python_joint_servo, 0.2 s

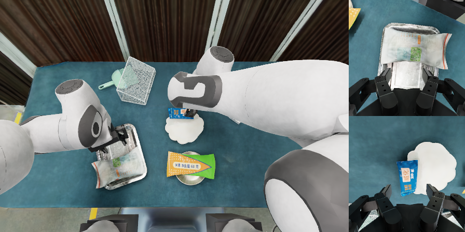R joints 6 14 11 -134 21 150 43, 501 -68 105, 0 24 -97, -100 0 0, 70. L joints -13 -6 10 -158 -8 139 115, 332 214 102, -23 -10 -97, -41 91 0, 63. Camera 138 -15 843, 39 0 -92, -1 -100 0
right.servo_j([0.110, 0.249, 0.188, -2.330, 0.375, 2.613, 0.758])
right.gripper.move(0.070)
left.servo_j([-0.227, -0.101, 0.179, -2.750, -0.146, 2.421, 1.999])
left.gripper.move(0.063)

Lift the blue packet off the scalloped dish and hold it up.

right.servo_j([0.108, 0.299, 0.192, -2.327, 0.386, 2.659, 0.738])
left.servo_j([-0.259, -0.124, 0.138, -2.782, -0.173, 2.464, 1.871])
left.gripper.move(0.085)
